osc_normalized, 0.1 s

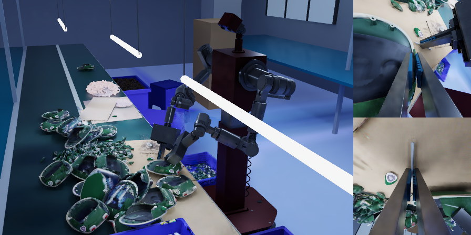R 451 54 19, 33 26 -90, -63 78 -1, 3. L 439 152 63, 24 -69 -68, -60 -66 45, 5. Camera 947 1679 858, -32 -88 -34, -94 34 0

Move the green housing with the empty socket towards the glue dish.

[-0.018, -0.027, 0.072, 0.000, 0.015, 0.001, 1.00, -0.026, -0.021, 0.074, 0.002, 0.009, -0.051, 1.00]
